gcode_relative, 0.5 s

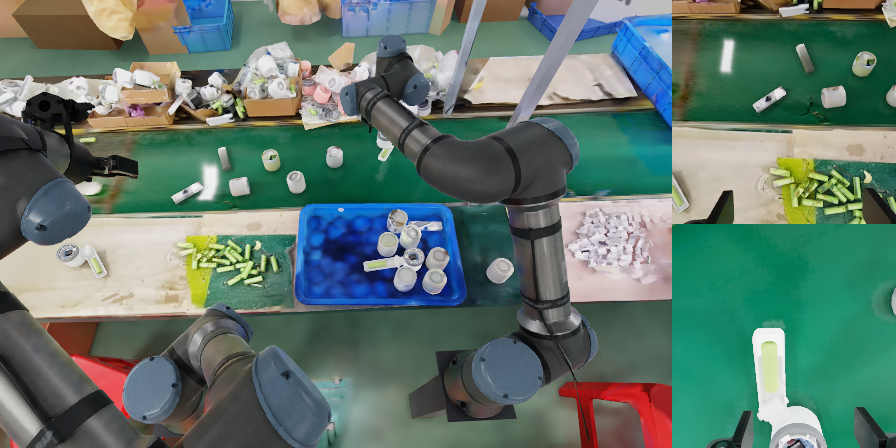R 765 -195 109, 0 0 -100, 42 91 0, 71. L 370 413 426, 48 1 -88, 2 -100 0, 87. Camera -98 -22 975, 51 -1 -86, -5 -100 -2

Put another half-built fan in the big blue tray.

T1 G91 G1 X26.0 Y-14.5 Z-13.7 A0.0 B-0.1 C2.6 S71.0
T2 G91 G1 X0.0 Y0.0 Z0.0 A0.0 B0.0 C0.0 S87.6
